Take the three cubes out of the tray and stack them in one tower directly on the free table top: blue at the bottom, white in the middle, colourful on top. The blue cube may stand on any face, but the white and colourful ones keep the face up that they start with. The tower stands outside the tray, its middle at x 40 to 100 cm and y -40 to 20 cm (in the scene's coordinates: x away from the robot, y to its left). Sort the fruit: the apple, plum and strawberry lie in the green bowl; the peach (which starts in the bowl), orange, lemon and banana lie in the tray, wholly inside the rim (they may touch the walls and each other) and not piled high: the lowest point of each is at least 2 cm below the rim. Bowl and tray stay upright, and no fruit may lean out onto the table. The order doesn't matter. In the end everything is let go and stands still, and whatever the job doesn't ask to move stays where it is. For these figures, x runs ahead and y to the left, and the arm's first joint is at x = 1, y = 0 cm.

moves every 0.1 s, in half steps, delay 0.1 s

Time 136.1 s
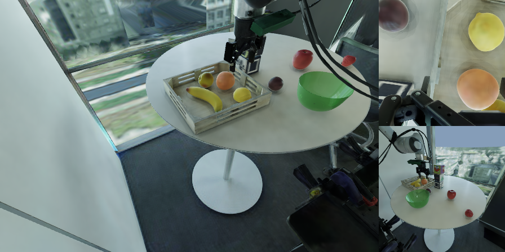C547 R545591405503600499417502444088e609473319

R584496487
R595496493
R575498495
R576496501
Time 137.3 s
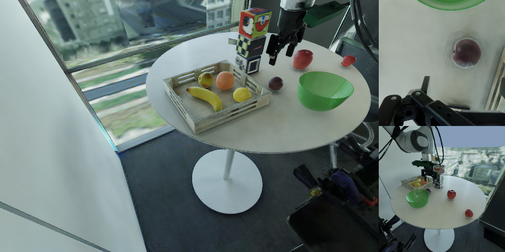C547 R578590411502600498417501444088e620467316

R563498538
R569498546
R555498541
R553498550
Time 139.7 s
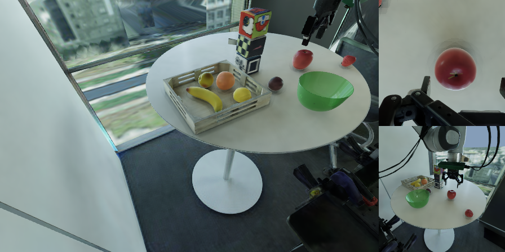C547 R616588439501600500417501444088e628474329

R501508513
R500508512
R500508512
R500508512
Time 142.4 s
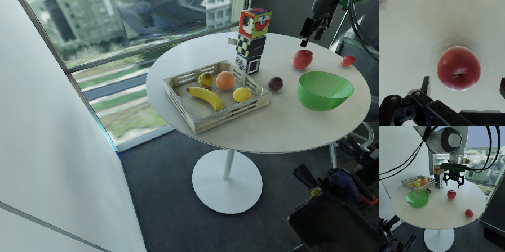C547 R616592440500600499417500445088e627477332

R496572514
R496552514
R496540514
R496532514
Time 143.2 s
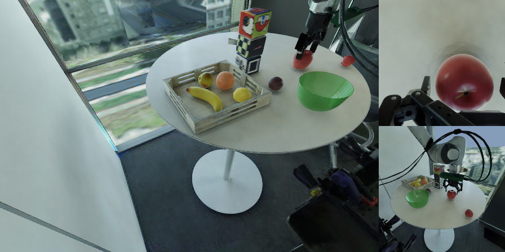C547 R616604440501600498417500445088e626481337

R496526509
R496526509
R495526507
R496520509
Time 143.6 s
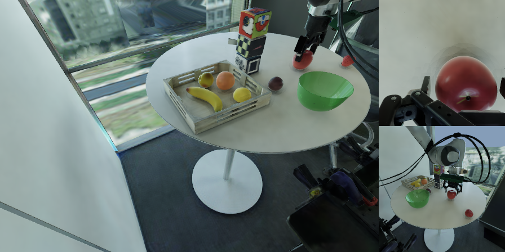C547 R616606440501600498417500445088e626482337

R494516510
R494512510
R494510510
R494510510
R494510510
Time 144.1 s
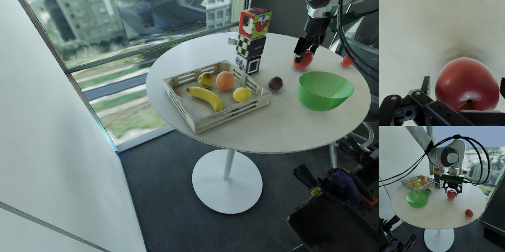C547 R616607440501600498417500445088e625483338

R495510507
R496508505
R498504501
hold
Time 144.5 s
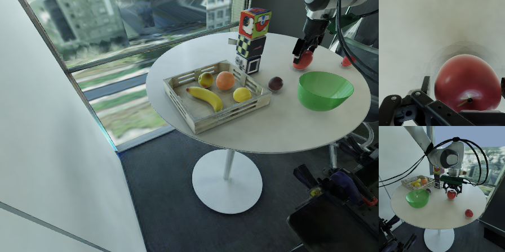C547 R615609441501600500417501444088e625483338

hold
R503496501
R502496499
hold
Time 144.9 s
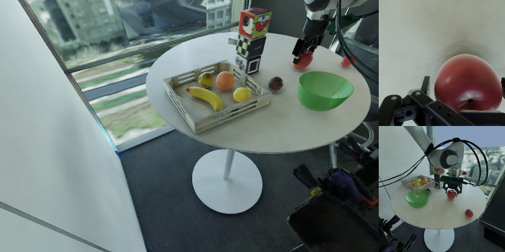C547 R615609441501600500417500445088e625483338

hold
hold
hold
hold
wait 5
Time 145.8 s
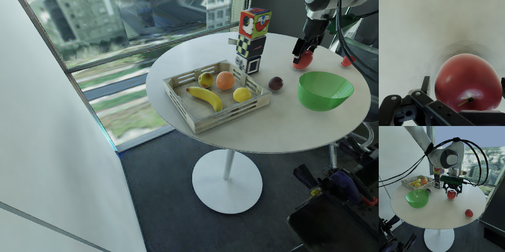C547 R615608442500600500417500444088e626483338

hold
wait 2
R501502497498500501460
R501502497498500501460
R501502497498500501460
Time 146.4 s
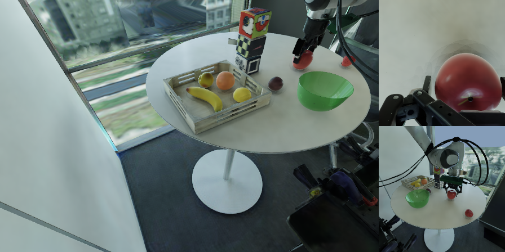C547 R615608442500600500417500444081e626483338

R501502497498500501460
R501504497498500501460
R501504497498500501460
R501504497497500499460
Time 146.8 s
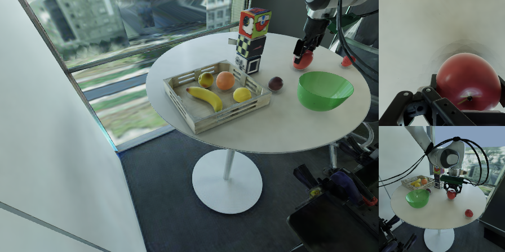C547 R615608442500600500417500444071e626483338

R501504497
R501504497
R499504498
hold
R499476498
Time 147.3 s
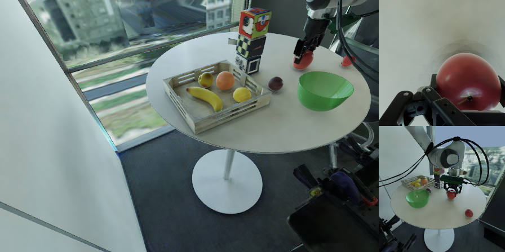C547 R615608441500600500417500444071e626483338

R499450498
R495414475
R493382458
R489384435
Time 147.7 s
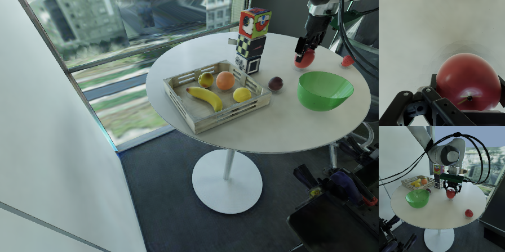C547 R615604439500600497417498444071e626481336

R489400415505500497490
R490422400505500497490
R496450422504502495490
R496462420506504494490
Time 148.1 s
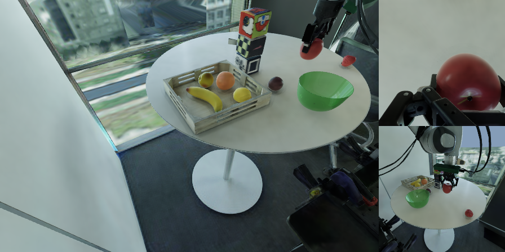C547 R613591429498600497418497443071e628471325

R496466420506504494490
R494466412509504495490
R494468435510504497490
R493468433511504496490
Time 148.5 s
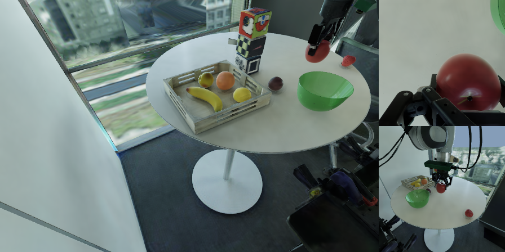C547 R611588417499600495418496443071e629466316

R492468429511504496490
R491470418511504496490
R491474439512504498490
R491476434512506498490
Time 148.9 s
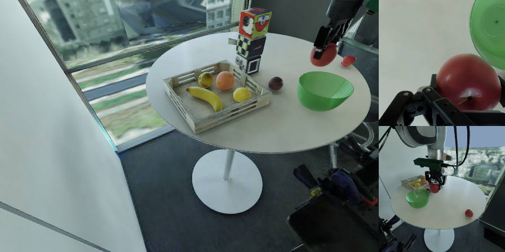C547 R610585406499600494418496443071e631461307

R490478428512506498490
R488482417512504498490
R489482440512504498490
R488492438513504499490
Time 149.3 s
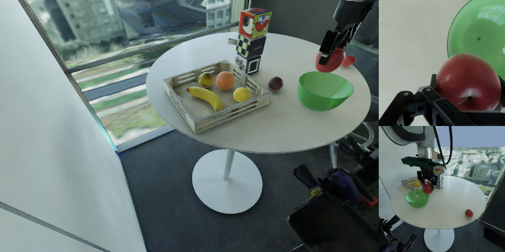C547 R609584394500600494418496443071e634458297

R489500435513504499490
R488510424512504498490
R486530430512504498490
R487544443513504499490
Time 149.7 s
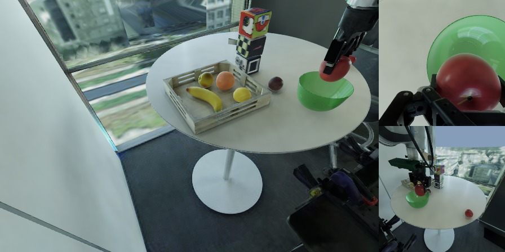C547 R607586383500600494418497443071e635457290

R488550458512504500490
R492536477512504500490
R493532495512504500490
R490528508512504500490
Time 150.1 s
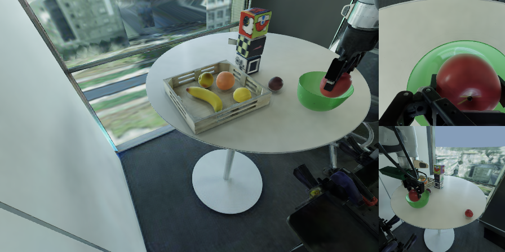C547 R607594374500600495418497443071e636457288

R490530515512504500490
R489530517509504500490
R487528518509504500490
R487518521509504500490
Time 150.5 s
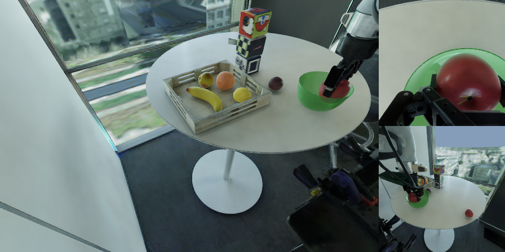C547 R607599373500600496418498443071e635457290

R487514521509504500490
R487514521510504501490
R487514521510504501490
R487516518510504501490
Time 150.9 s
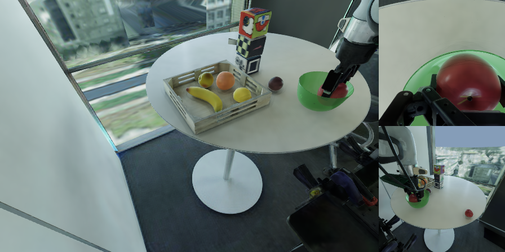C547 R607602373501600496418498443071e634457293

R487514518507504501490
R487508518507504501490
R486502519508504502490
R487498521510504501490
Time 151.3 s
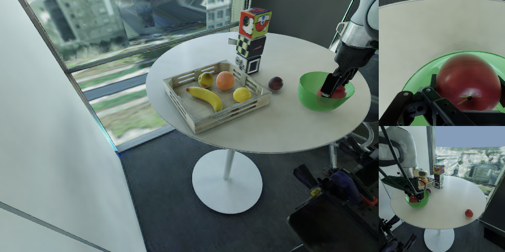C547 R607604373501600496418498443071e633458294

R485496522510504501490
R486496519508504502490
R488498516507504501490
R494500510
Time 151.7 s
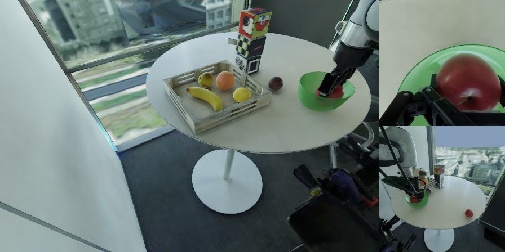C547 R606603374500600498418499443071e633458294

R499500507
R505500504
R506500503
R505500502
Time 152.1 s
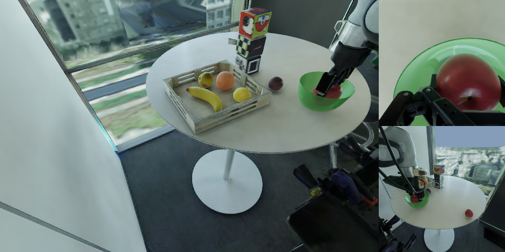C547 R605604375500600500417500444071e633458295

hold
hold
hold
hold
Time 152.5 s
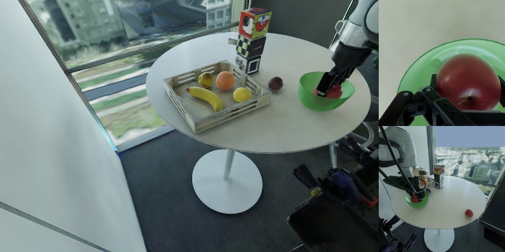C547 R606604375500600500417500444071e633458295

R500500500500500500514
R500500500500500500514
R500500500500500500514
R500500500500500500508
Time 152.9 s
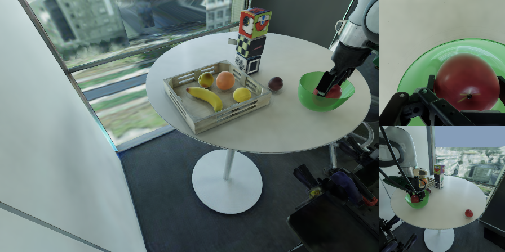C547 R605604375500600500417500444081e633458295

hold
hold
hold
hold
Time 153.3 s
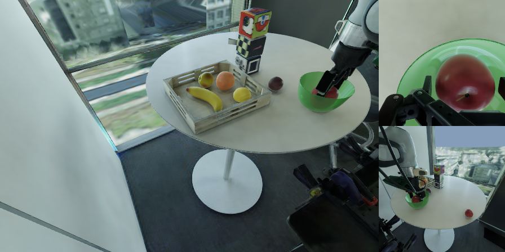C547 R605604375500600500417500444085e633458294

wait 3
R500476500
R500450500
R490424510
R481404515
R462412530
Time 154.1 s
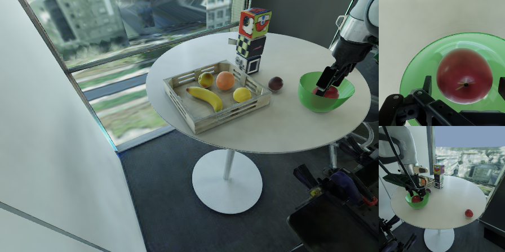C547 R605599377500600501417501444085e634457293

R446430544
R443452546
R435474552495500498495
R432492559493500499495
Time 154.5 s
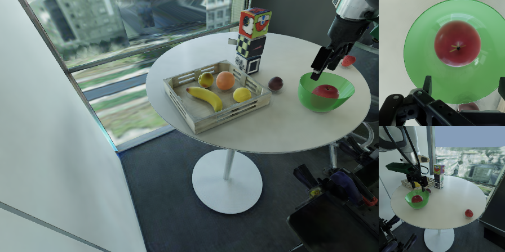C547 R598589383500600503417501444085e634457290

R429502562492500498495
R425510567492500498500
R426514564492500498500
R432512559493500499500
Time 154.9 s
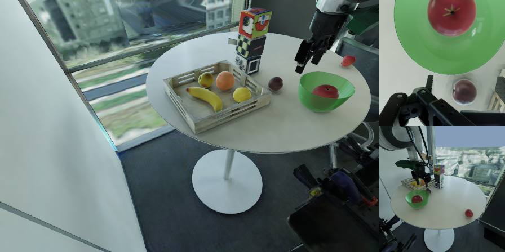C547 R589588392500600503417502444080e630459298

R447510545493500499500
R456512536493500499500
R463512528493500499500
R467512523493500499500
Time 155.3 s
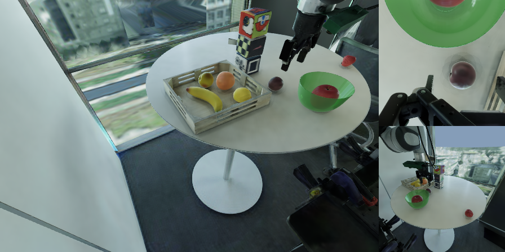C547 R582590400500600503417502444080e625462306

R470510517493500499500
R476508514493500499500
R480510509493500499500
R482512505494500501500
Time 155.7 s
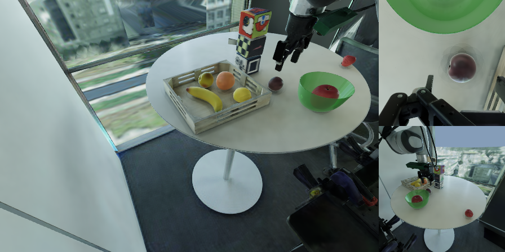C547 R579591403500600503417502444080e623464310

R483514503494500501500
R485514502494500501500
R485510502
R487504501
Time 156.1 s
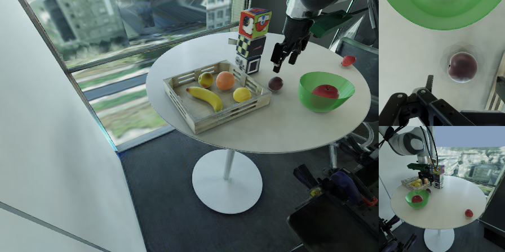C547 R578594404501600502417502444080e622465312

R486500499
R487498498
R487498498
R487498498
R489498497
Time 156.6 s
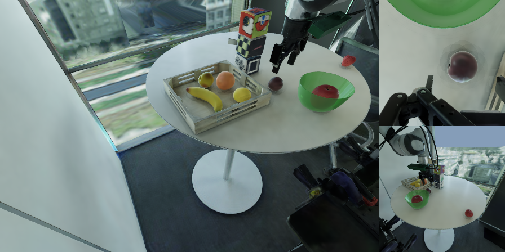C547 R578594404501600501417502444080e621465312

R494500497
hold
hold
hold
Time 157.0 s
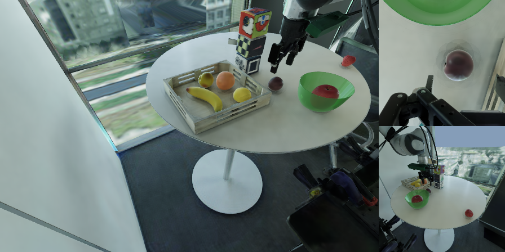C547 R576594404500600500417500444080e621465313

hold
hold
hold
hold
